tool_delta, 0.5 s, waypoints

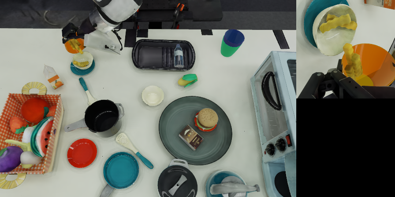R -289 659 574, -74 67 2, -65 -70 -28, 76. Camera 749, 0 89 45, 100 0 0

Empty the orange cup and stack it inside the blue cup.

R505502500495497490460
